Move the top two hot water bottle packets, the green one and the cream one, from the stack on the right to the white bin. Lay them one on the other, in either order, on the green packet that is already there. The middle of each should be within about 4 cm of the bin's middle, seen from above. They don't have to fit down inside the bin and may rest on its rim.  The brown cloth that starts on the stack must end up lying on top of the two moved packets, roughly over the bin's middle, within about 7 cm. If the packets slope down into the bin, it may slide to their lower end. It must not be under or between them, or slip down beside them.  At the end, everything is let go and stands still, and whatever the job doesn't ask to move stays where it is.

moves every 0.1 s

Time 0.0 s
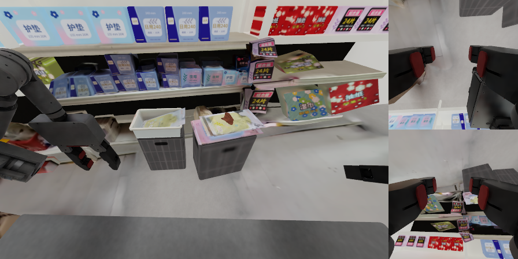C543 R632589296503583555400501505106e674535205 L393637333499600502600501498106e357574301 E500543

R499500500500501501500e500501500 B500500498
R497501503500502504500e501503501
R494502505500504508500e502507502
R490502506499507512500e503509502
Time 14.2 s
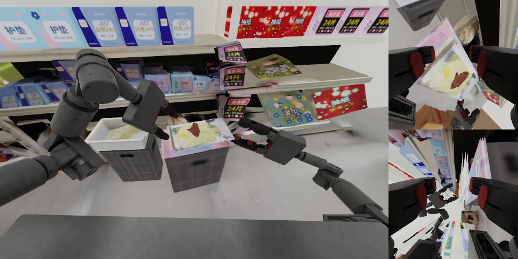C543 R560624379411490544491600504106e639620267 L468620385522585548538447576106e403578314 E500543

R497501502500500501500 L500503500
R498500501 L500503500
R498500501 L500502500500499501500
R497500502 L500502500
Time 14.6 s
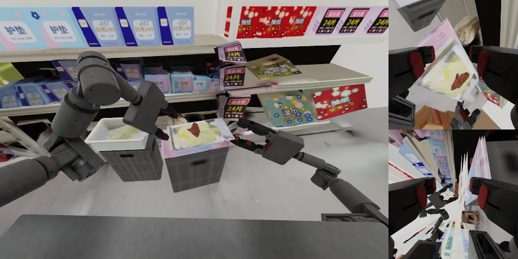C543 R559625380411490544491600504106e638620268 L467621385521585549538447576106e403579314 E500543

R498500502
R498500501 L500502500
R498501501 L500502500
R498501501501499501500 L500502500
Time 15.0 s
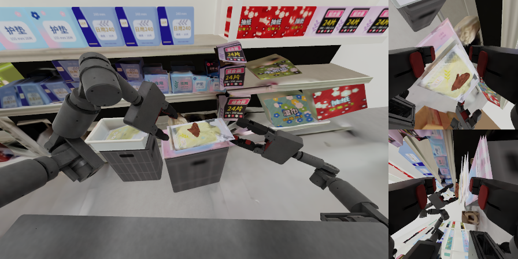C543 R558625381411490543490599504106e637620269 L467622385521585548538447576106e404579314 E500543

R498500501 L500502500
R497499501 L499502500
R497500501 L499502500
R498501502 L500502500
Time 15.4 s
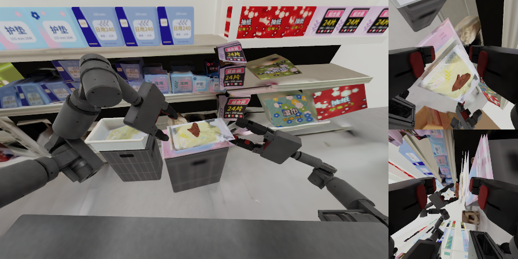C543 R557625381410489543490599505106e636619271 L467623385520585548538448576106e403580314 E500543

hold
hold
hold
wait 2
L506501502
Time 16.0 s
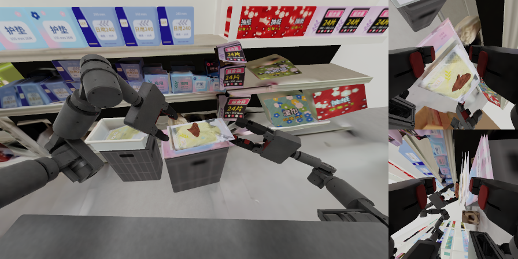C543 R557625381410489543490599505106e636619271 L467623385520585549538447576106e404580314 E500543

L511501504501500499500
L511500503
L511500503
L513499503
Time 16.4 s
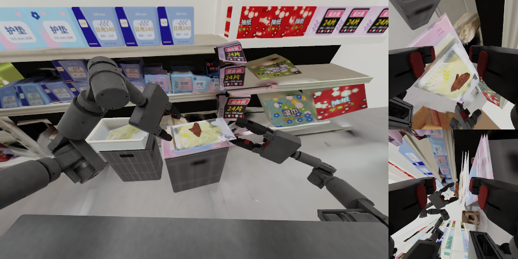C543 R557625381410489543490599505106e636619271 L472624386521585549538447576106e406580314 E500543

L514499503
L512499503
L512499504
L513500504
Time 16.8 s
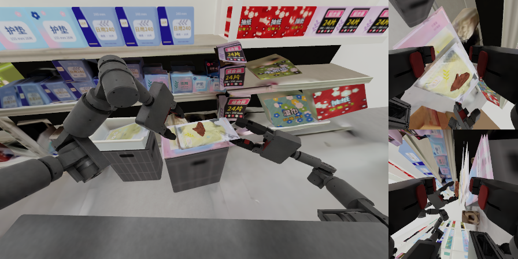C543 R557625381410489543490599505106e636619271 L477623388521585549538447576106e410577314 E500543

L515500504
L515500504
L514499503e505490502
L514500503e504490502
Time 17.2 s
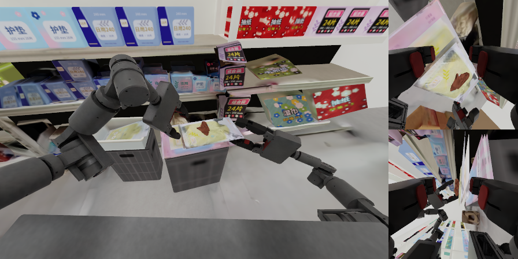C543 R557625381410489543490599505106e636619271 L483623389521585549538447576106e413575314 E500543

L514500504
L514499504
L515498503
L515499504
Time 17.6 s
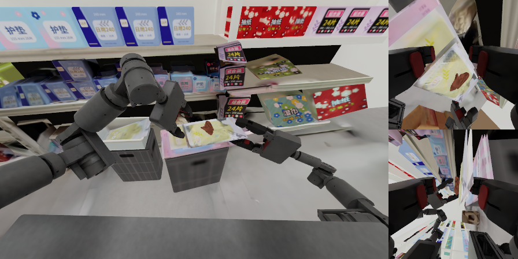C543 R557625381410489543490599505106e636619271 L489623391521585549538447576106e417572314 E500543

L514499504
L514499504
L514499503
L514499503
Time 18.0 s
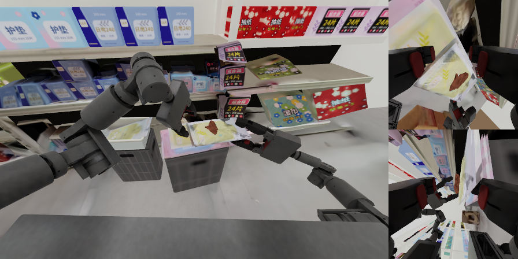C543 R557625381410489543490599505106e636619271 L495623392521585549538447576106e421569314 E500543

L509499502
L484486495
L462474489
L454471488501500500500
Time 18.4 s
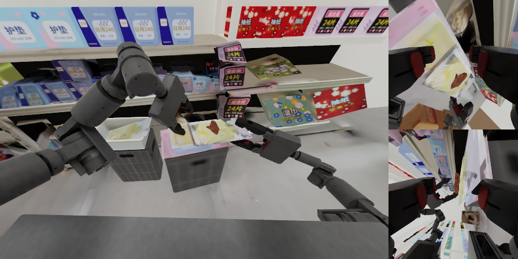C543 R557625381410489543490599505106e636619271 L487615390522584549537446575106e416568315 E500543

L458473487503500499500e466501504
L458474487504500498500
L458474487503500498500
L458474487503500499500
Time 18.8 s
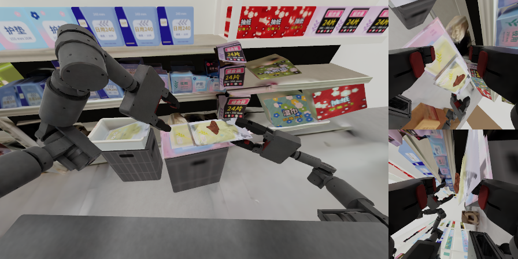C543 R557625381410489543490599505106e636619271 L470604385524581553536441572106e403568316 E500543

L460475486503500499500
L460474486504500499500e484502498
L459474487504500499500e483500498
L459474487504500498500
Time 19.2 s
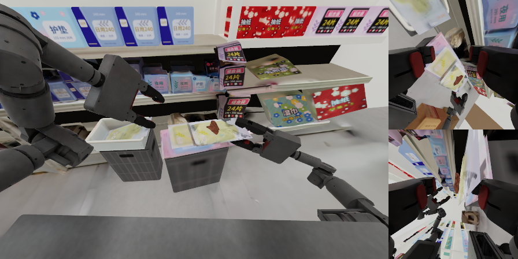C543 R557625381410489543490599505106e636619271 L452592379526577558535437569106e394567315 E500543

L459474486503500498500
L459473486504500499500
L459472487504500499500e462483492
L459473487504500499500e459480490
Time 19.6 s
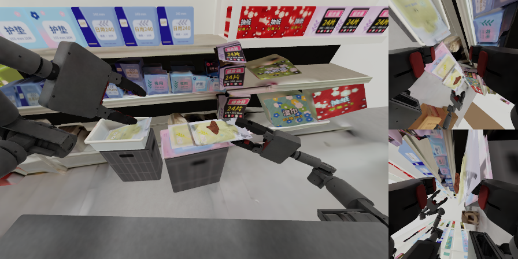C543 R557625382410489543490599505106e636619271 L435581374527574562533432566106e383563313 E500543

L460474485503500499500
R500502500e500501499 L476485492
R499497500 L494496498
hold
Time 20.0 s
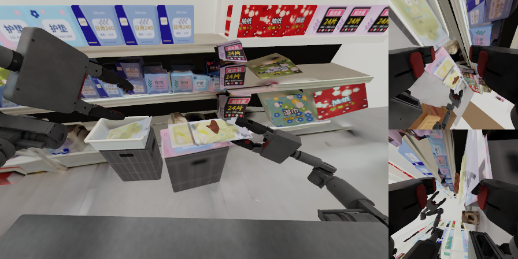C543 R557625382410489543490599505106e636619271 L427574371528572564532430564106e379559312 E500543

Le495500498
Le494500498
Le494500498
R500499500500500500460
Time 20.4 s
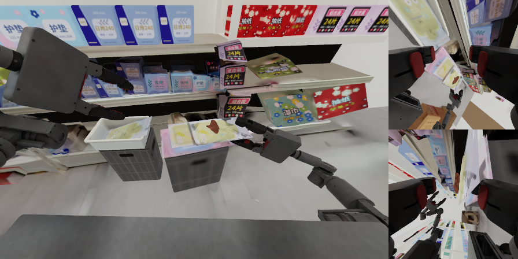C543 R557625381410489543490599505077e636619271 L427574371528572564532430564106e379559312 E500543

R500499500500500500460
R500499499500500500460
R500500500500500500460
R501499500500500500492
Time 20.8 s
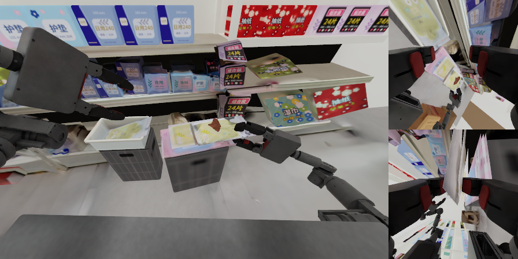C543 R557625381410489543490599504018e636619271 L427574371528572564532430564106e379559312 E500543

R500499500500500500482
hold
hold
hold
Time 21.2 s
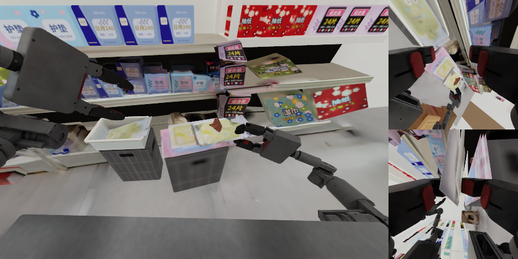C543 R557625381410490543490599504003e636619271 L427574371528572564532430564106e379559312 E500543

hold
hold
R500484500503500507498
R500470500506499514498
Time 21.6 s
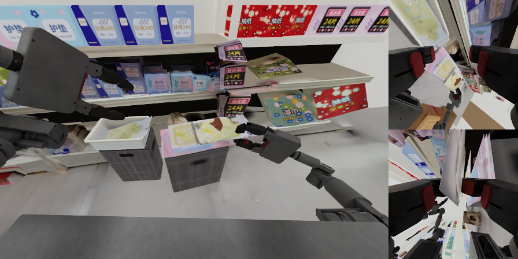C543 R557622381411482542484598507003e635620271 L427574371528572564532430564106e379559312 E500543

R484460498504499511498
R468454495502500504498
R465460493
R465460494501500501498
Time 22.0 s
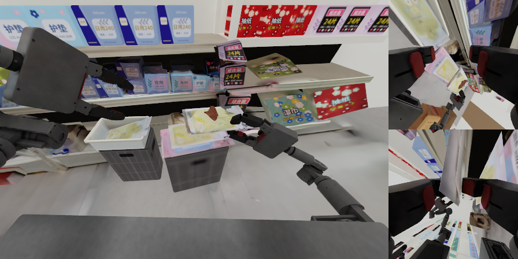C543 R545604380412475541477597510003e630624267 L427574371528572564532430564106e379559312 E500543

R464460495
R464459495
R464459495500500501498
R464459495
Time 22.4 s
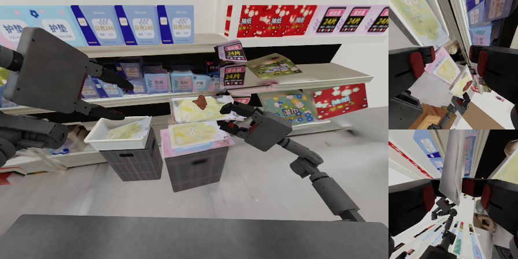C543 R530586378412474541476597511003e626627264 L427574371528572564532430564106e379559312 E500543

R479476497
R494493499
hold
hold
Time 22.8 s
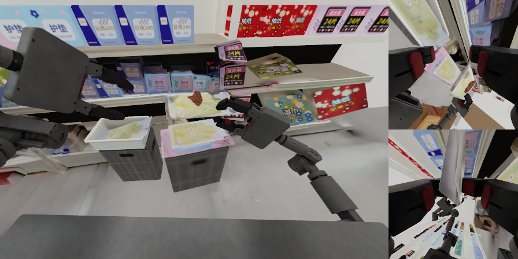C543 R526583377413474541476596511003e625627265 L427574371528572564532430564106e379559312 E500543

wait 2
B500501506
B500502512
B500504517
B499506520
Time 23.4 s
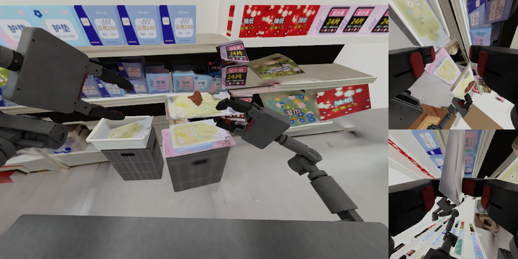C543 R525583377412474540476596511003e625627265 L426574371528572564532430564106e378559312 E500543

B499508521
B499508522
B498508522
B498508523
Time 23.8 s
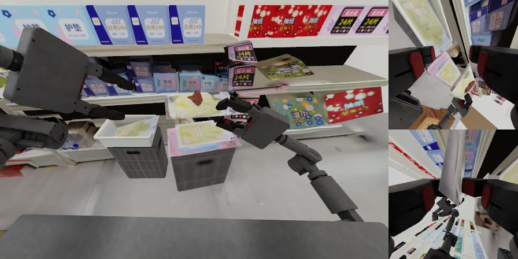C543 R523578374413474541476596511003e622622262 L424569368528572564532430564106e376554309 E500543

B498508523
B498509523
B498509523
B498509523
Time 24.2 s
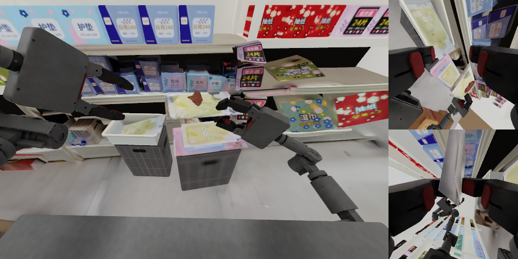C543 R521579377413474541476596511003e620624264 L422571371528572564533430564106e374556312 E500543

B498508523
B498508523
B499508523
B499508523
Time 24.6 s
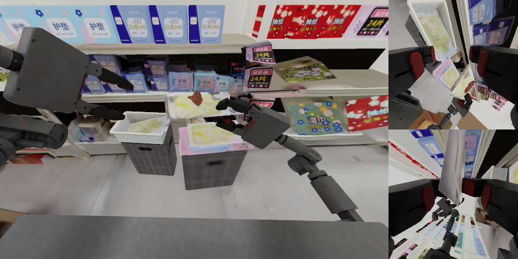C543 R522582379412474541476596511003e621626267 L423573373528572564532430564106e375558314 E500543

B499509523
B498509523
B498509523
B498509523
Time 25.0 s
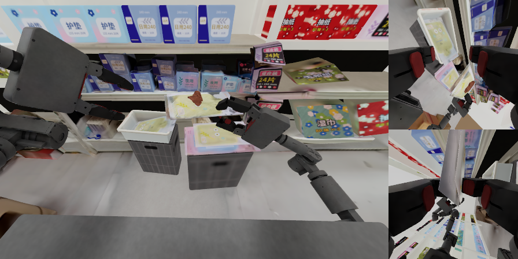C543 R524581377413474541476596511003e623626265 L425573371528572564533430564106e377558313 E500543

B498508522
B498508522
B498508523
B499508523
